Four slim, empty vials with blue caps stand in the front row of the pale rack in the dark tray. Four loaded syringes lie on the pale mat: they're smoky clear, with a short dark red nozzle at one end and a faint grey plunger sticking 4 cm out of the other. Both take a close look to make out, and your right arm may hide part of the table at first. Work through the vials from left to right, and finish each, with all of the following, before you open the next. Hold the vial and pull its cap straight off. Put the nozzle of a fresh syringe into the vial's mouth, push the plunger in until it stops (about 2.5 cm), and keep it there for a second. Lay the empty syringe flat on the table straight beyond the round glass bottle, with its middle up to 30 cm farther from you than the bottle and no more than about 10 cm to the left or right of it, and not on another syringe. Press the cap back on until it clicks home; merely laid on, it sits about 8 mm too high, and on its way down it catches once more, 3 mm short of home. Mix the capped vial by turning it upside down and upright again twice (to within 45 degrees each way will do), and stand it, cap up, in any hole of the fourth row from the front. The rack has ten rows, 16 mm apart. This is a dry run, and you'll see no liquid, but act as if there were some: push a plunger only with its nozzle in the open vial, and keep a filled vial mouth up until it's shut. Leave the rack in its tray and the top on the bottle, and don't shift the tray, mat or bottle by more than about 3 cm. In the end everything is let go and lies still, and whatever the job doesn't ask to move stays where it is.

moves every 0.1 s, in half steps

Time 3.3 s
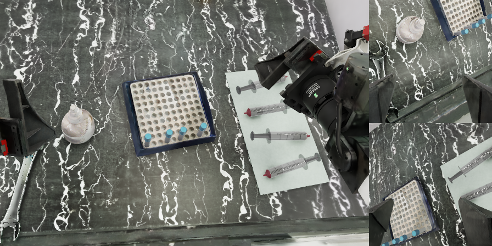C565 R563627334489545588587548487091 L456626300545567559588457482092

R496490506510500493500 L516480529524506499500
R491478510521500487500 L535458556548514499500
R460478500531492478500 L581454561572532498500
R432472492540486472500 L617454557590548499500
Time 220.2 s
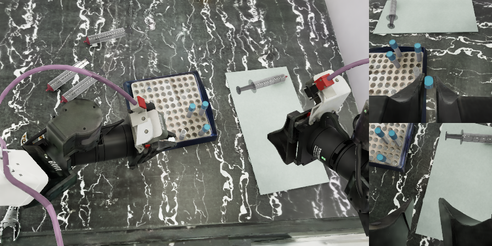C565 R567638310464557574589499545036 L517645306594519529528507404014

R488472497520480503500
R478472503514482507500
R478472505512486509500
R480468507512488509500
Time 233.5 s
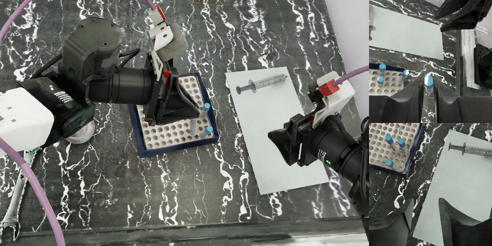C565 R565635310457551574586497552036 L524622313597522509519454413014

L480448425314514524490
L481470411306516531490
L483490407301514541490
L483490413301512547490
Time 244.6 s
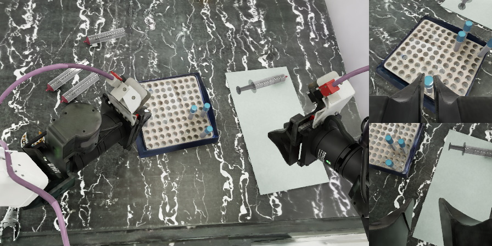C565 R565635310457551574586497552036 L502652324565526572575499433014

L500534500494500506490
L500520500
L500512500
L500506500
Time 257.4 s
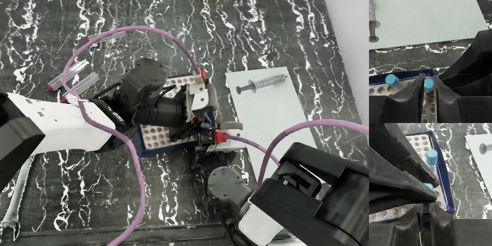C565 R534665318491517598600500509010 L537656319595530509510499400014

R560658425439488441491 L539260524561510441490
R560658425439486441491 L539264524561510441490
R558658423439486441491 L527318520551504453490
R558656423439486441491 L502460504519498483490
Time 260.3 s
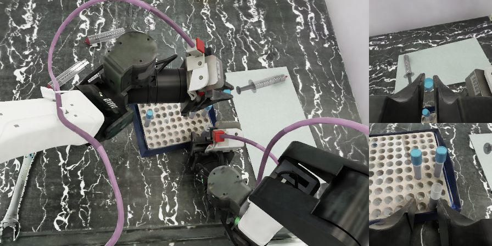C565 R534666318489518598599499512031 L539624322599506515513519403014

R514502497498504500500 L404534469460462532490
R508482504504506504500 L398534466458460532490
R504460508509506511500 L398536466458458532490
R499438510515506517500 L398542466458458532490
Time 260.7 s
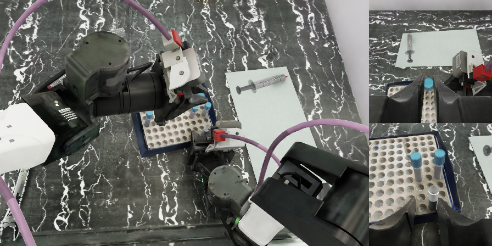C565 R533664319489516598599500512031 L525618317594518530529510405014

R499420512519504523500 L409530471465464524490
R499412510519504523500 L423516474471468516490
R502410508519504523500 L447520483477478513490
R506414504517504521500 L464532492481484511490
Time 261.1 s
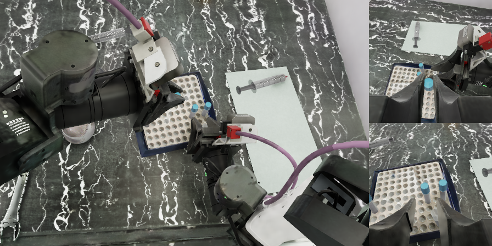C565 R531650320487504599599512512031 L515611312589522540540505409014

R509434511511506513500 L480548497483490511490
R511452517506506504500 L488554501483492511490
R515462549498514492500 L492548502487494509490
R516462577495518484500 L494544502490496507490
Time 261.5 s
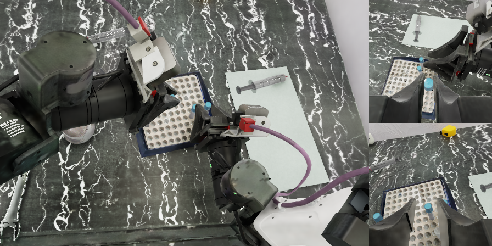C565 R532640324491498600598516509031 L513613312587526542542503410014

R520462601491522473500 L496540502490496505490
R526472610486522463500 L496538500490496505490
R536488608477518451500 L496536500492498504490
R540496606471514442500 L498530500494498504490
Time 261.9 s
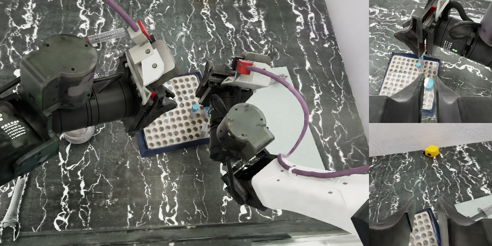C565 R536629342505498600600505495031 L512616312586528542544501410014

R547516597460510432500 L500520502
R551530589452506423500 L504510504
R558546575443498415513 L504502504
R564552566437492410513 L502498502
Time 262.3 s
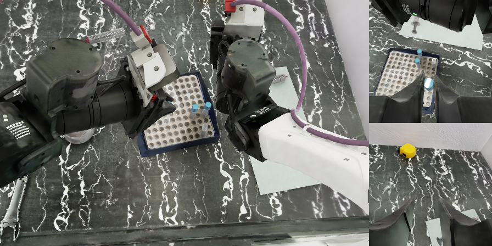C565 R544626358512511599596473491039 L512619312585531542544500410014

R571564552427484406510 L502494502
R574570542421478401500 L502494502
R577578524411466399500 L502494502
R580584510403458398500 L500496500
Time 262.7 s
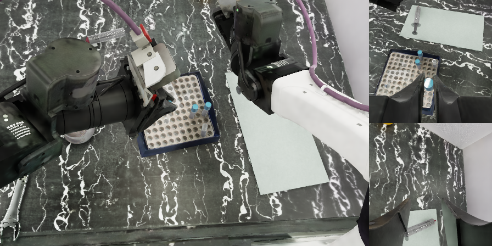C565 R555630368515536592575435513044 L513618312586530542544501410014

R581590492397444402500
R579592478391436406500
R573596456387424416500
R565596442384416425500
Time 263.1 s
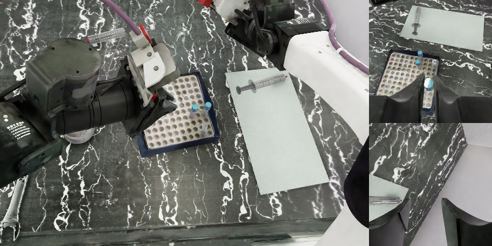C565 R567638370515567572534428560044 L513618312586529542544501410014

R554596423381406439500
R547592408381402451500
R537584412390408468500
R531576418401414480500
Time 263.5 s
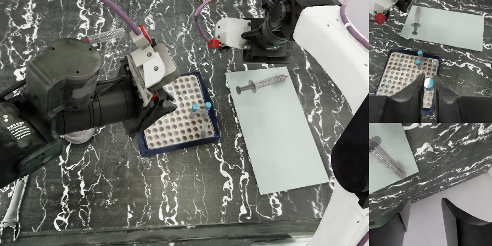C565 R574647365512591539487463592044 L513618312586530542544501410014

R522574435420434490500
R517576447434450496500
R509572454450468497500
R504566458460482500500
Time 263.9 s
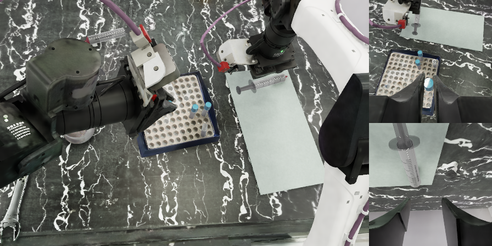C565 R576657362509598516464489593044 L513618312586530542544501410014

R504544462472492500500
R504526468480496501500
R503512474484498501500
R505510476486500501500
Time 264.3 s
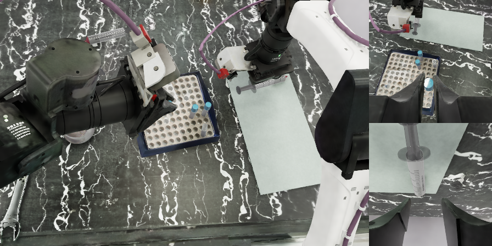C565 R576660360509599511461493592044 L513618312586530542544501410014

R505510476486500501500
R505512476486502501500
R505512478488502501500
R505508482492502500500
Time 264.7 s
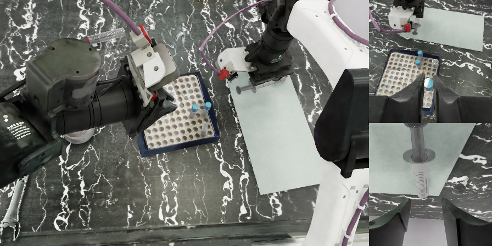C565 R577661359509599508461496592044 L513618312586530542544501410014

R503504490
R500500494
hold
hold
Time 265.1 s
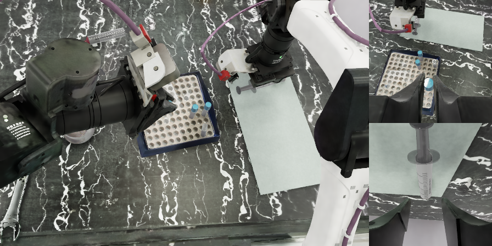C565 R577662358509599506461498592044 L513618312586529542544501410014

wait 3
R496512506502500504500
R489524513506500508500
R489540509504500508500
R494554506502500506500
R498554500498500504500
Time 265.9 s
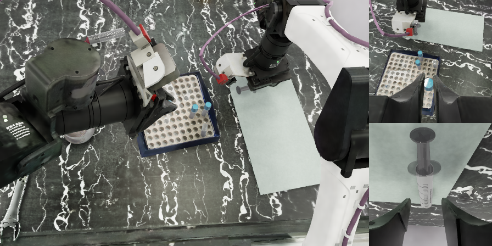C565 R576666357506600506461497592044 L513618312586529542544501410014

R500552496496500502500
R500538500
R500526502
R500516504
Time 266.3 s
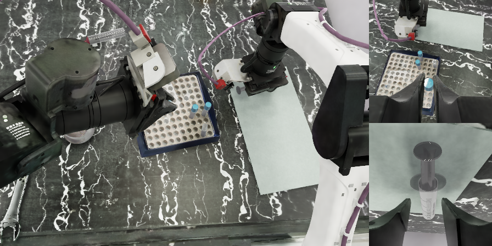C565 R576670356506600504461499592044 L513618312586529542544501410014

R500514504
R500514504
R500512502
R500510502
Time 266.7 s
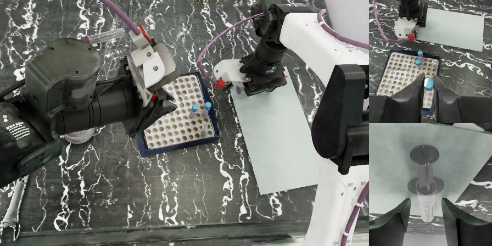C565 R576671357506600504461498592044 L513618312586529542544501410014

R502504500
hold
hold
hold
